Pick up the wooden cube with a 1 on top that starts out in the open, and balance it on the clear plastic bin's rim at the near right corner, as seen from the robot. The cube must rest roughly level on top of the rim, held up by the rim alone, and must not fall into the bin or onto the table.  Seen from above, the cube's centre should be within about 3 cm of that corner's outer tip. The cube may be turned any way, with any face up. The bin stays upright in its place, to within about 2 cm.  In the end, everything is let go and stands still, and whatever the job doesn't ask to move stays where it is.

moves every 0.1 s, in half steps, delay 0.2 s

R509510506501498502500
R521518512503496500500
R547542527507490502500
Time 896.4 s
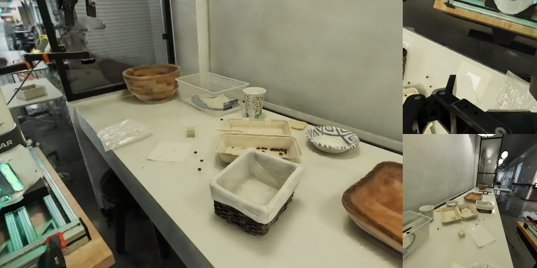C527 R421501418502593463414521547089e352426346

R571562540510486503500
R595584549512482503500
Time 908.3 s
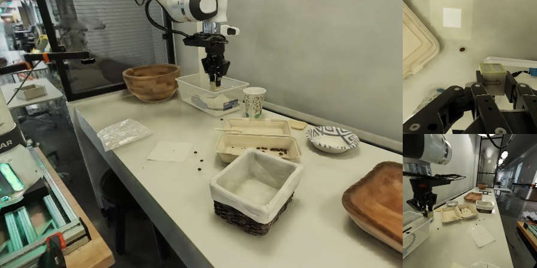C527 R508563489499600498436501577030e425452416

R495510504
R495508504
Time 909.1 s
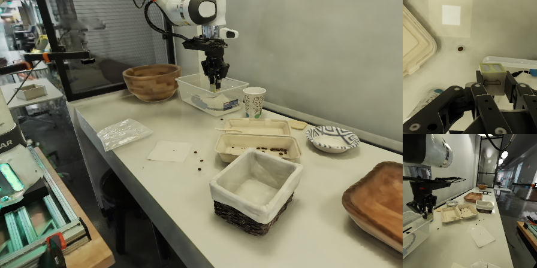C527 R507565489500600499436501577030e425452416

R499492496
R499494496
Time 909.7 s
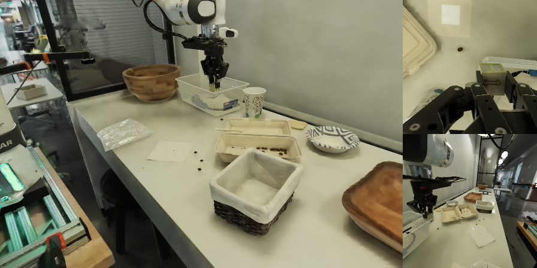C527 R507565489500600500436500577030e424451416

hold
R500504500
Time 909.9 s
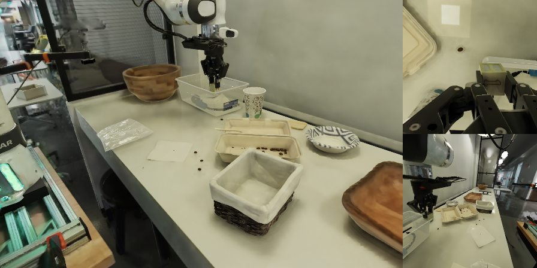C527 R507565489500600500436500577030e424451416

R500506500
R500506500
R502508499
R503508500
R503510500
R504510502
R504512502
R505512504
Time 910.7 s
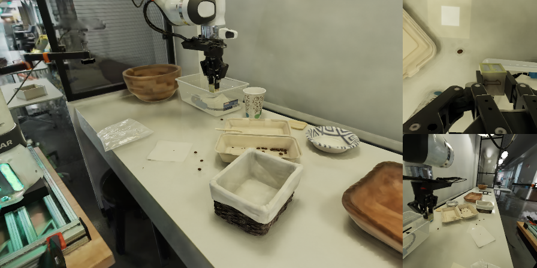C527 R506565489499600500436500577030e424451416

R505514504
R506514505
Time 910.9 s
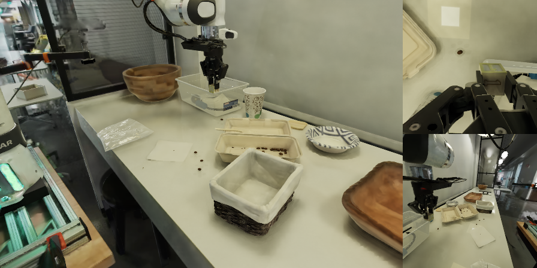C527 R506566488499600500436500577030e424451416

R508516504
R508518504
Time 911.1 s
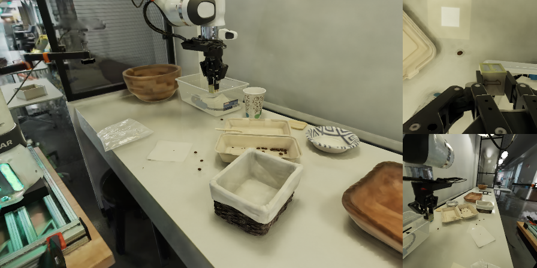C527 R506566488499600499436500577030e424451416

R508520504
R500500500
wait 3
R500500500500500500526
R500500500500500500526
R500500500500500500526
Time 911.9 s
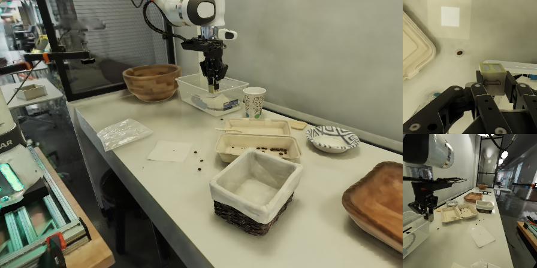C527 R506566488499600500436500577030e424451416

R500500500500500500519
R503500500500500500510
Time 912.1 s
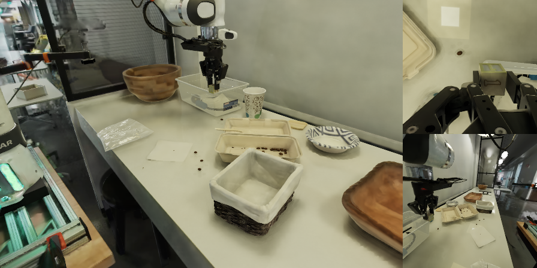C527 R506566488499600500436500577042e424451416

hold
hold
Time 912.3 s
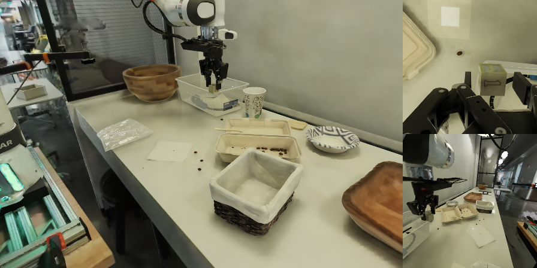C527 R506566488499600500436500577055e424451416

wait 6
R501484502500500500506
R501470502500500500506
R501440502500500500517
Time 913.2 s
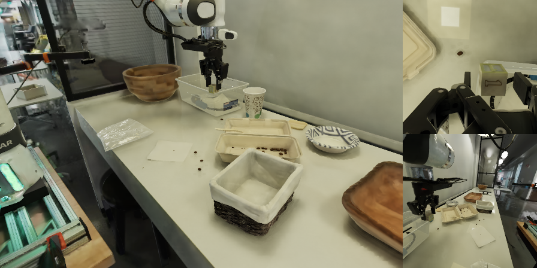C527 R506566488499600500436500577057e424451416

R499418498498500501513
R495406496497500502524
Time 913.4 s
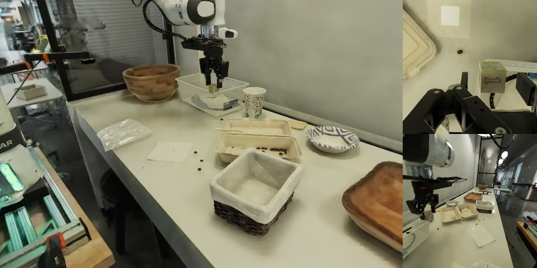C527 R506565488500600500436500577063e424451415

R496404495497500502514
R496424495497500502513
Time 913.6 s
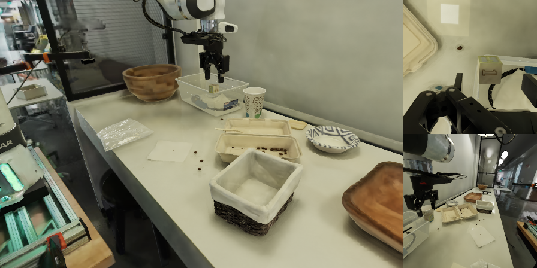C527 R507559489500600501436499577075e423448414

R498444494496500501505
R498472494
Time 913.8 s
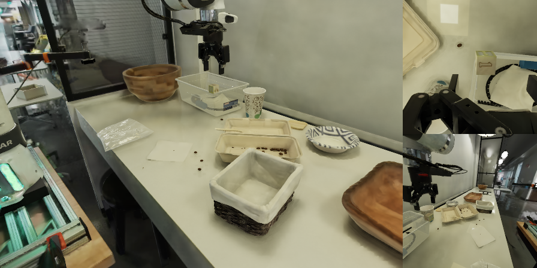C527 R506553489500600501436499577084e422446413

R500490493494500502500
R500500493494500502500
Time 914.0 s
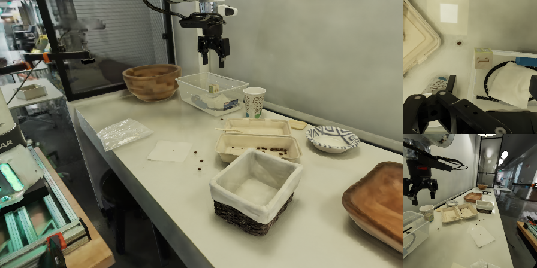C527 R506546489500600502436498577089e421444411

R501502494494500502500
R501502494
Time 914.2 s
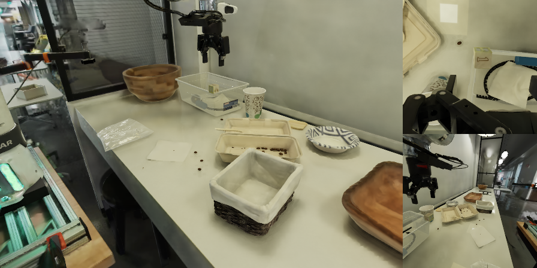C527 R506546489500600502436498577089e420444411

R502502496
R503500498
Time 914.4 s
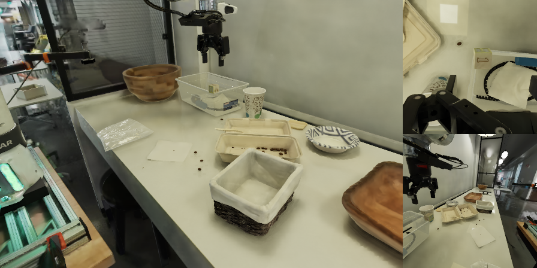C527 R506546489500600502436498577089e420444411

R507500500
R506502501
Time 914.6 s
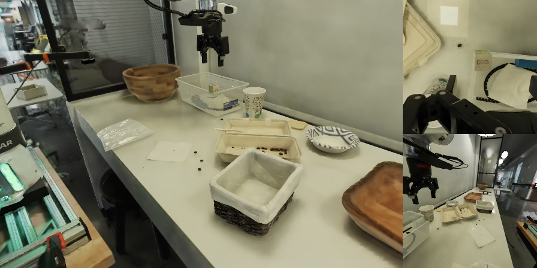C527 R505546488499600501436499577089e420444411

R507506502
R504506502
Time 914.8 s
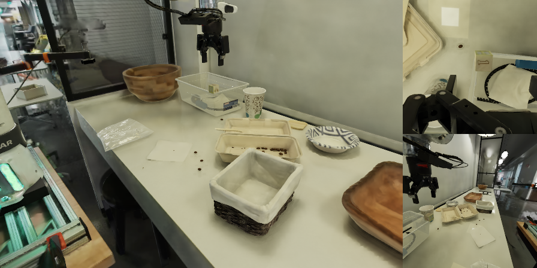C527 R505545488499600500436499577089e420444411

R504506502
R501502502
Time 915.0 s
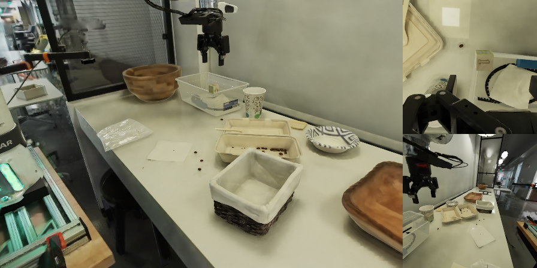C527 R506545488499600500436500577089e421444411

hold
hold
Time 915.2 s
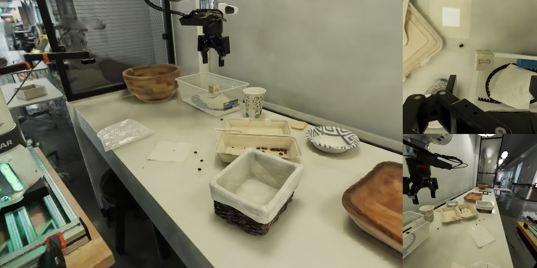C527 R506546488499600499436500577089e421445412

hold
hold
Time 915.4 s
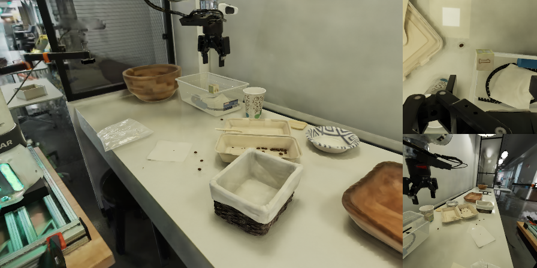C527 R506546488499600499436500577089e421445412

hold
hold
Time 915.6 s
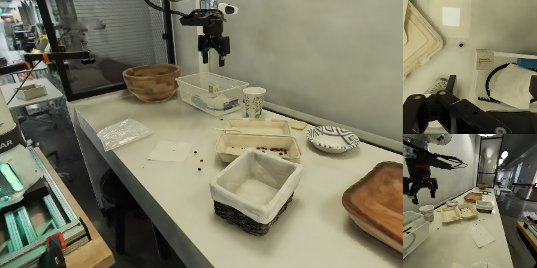C527 R506546489499600500436500577089e421445412

hold
hold
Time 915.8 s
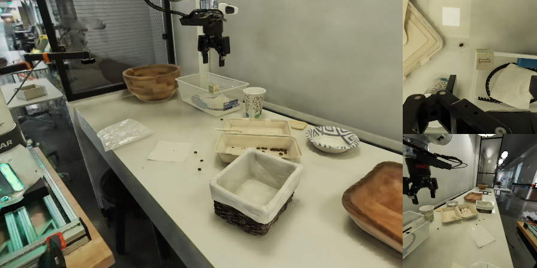C527 R506546489499600500436500577089e421445412

hold
hold
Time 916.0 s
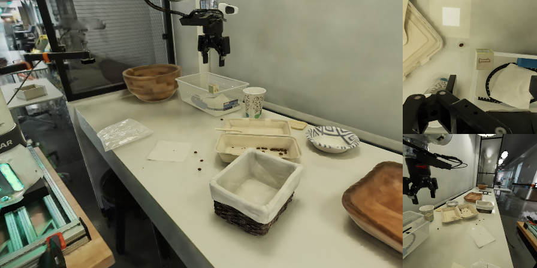C527 R506546489499600500436500577089e421445412

hold
hold
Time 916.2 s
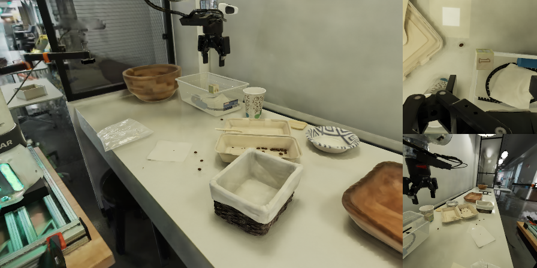C527 R506546489499600500436500577089e421445412

hold
hold
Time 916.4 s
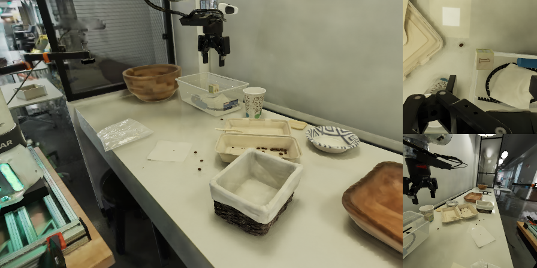C527 R506546489499600500436500577089e421445412

done
